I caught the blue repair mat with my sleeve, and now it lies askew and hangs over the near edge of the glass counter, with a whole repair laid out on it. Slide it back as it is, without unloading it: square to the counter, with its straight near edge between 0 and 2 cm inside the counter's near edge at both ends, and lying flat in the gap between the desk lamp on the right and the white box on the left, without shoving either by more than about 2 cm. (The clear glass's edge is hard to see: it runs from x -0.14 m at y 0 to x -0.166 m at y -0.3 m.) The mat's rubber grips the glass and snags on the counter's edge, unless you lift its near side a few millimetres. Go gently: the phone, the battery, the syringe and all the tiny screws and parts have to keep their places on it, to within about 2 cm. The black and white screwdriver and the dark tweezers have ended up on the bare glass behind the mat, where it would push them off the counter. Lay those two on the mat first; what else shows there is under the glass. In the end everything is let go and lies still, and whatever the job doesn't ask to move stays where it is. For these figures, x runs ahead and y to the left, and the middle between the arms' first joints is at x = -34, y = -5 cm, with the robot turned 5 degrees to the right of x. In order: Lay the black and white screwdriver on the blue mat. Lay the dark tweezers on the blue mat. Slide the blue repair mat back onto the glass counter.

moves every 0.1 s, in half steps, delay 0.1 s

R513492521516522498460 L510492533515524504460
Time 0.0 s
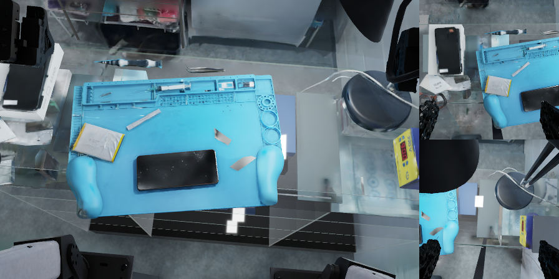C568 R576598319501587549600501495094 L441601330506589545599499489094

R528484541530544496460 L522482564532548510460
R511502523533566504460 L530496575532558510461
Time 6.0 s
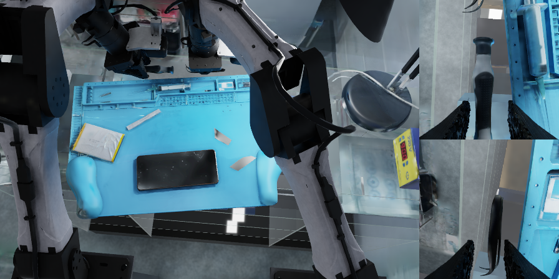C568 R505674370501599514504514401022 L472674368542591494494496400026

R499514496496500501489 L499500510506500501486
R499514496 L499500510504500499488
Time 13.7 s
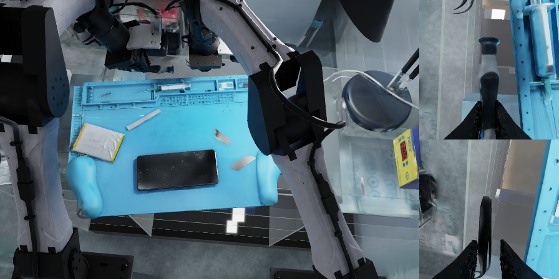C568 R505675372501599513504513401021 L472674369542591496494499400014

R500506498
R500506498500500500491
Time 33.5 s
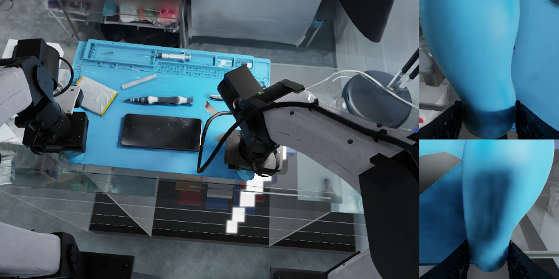C568 R526672310497600500599503485036 L437671319498600498600502501049

R499510496 L499516496500500498490
R499514496497500496490 L501524496
R499518496 L501530496497502496490
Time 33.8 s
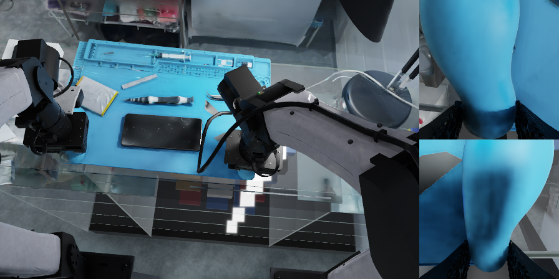C568 R526672310497600500599503485036 L437672319498600499600502501049

R497518494 L497528494
R493520495496500499490 L495526493
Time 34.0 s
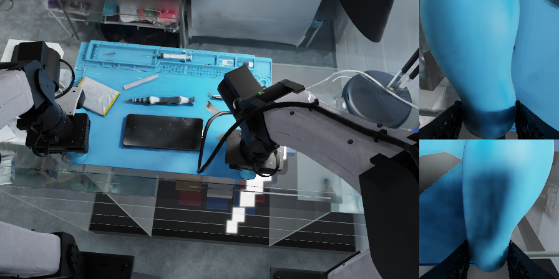C568 R527672310499600501599501485036 L438673319500600499600500501049

R491520493 L493518493
R489518495 L491514493
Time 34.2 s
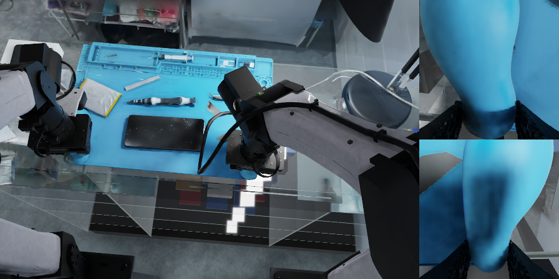C568 R527672310500600501599500485036 L439674319501600499600499501049

R489516493 L491512493
R489516493 L491510493
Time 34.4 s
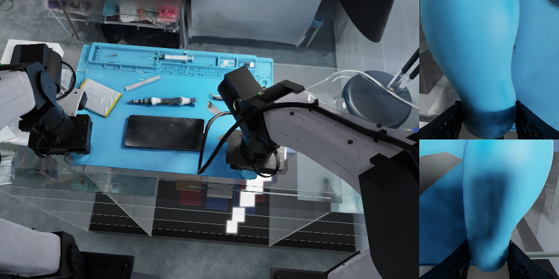C568 R527672310500600501599500485036 L439674319501600499600499501049

R489516493494500501508 L489510493496502503508
R489514493 L491508493
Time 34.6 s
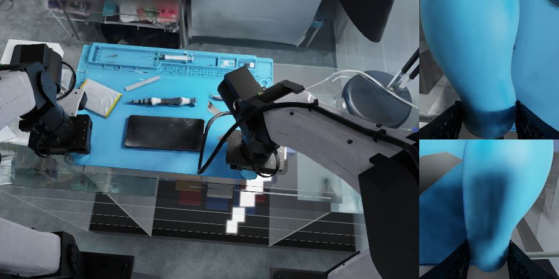C568 R527672310500600501599500485036 L439674319501600499600499501049

R489508493496500501529 L491502491496502503527
R493498495496500501528 L493494491496500503526
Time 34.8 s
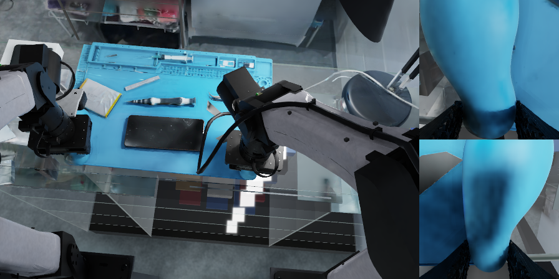C568 R527673310501600501599500485042 L438675320502600500600498501054

R491478495497500504516 L495480491496500503515
R487464492495500507500 L496468488495500505500
